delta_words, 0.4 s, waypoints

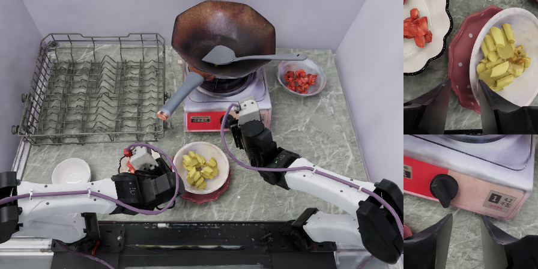R 161 821 486, -14 39 91, 94 -23 25, 35. L -58 876 334, 15 67 73, 82 -49 28, 35. Camera 956, 4 87 48, 100 -4 0

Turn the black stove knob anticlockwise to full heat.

R left 35 down 15 near 4 tipaway 4 ccw 3 tipright 8 close 1 L left 8 up 14 near 7 tipaway 4 cw 13 tipleft 6 close 6
